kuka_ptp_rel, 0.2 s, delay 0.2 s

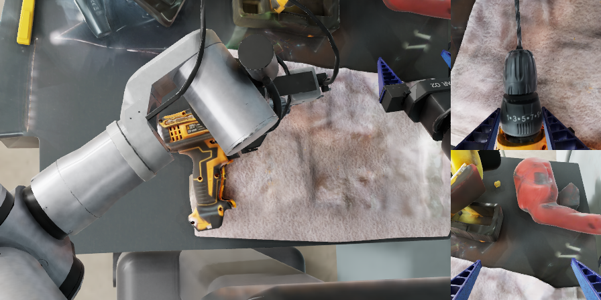R joints 25 -11 7 -134 -13 49 -94, 334 -222 128, 79 12 -61, 14 -99 -1, 103. L joints -23 25 -42 -109 36 82 112, 261 13 45, 5 -38 -93, -97 -22 4, 48. Camera 149 202 846, 7 -19 -98, -2 -98 19

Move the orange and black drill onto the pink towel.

L: PTP_REL {A1 -0.23, A2 0.19, A3 0.26, A4 -1.25, A5 0.23, A6 1.26, A7 -0.63}
L: GRIP(38.7)
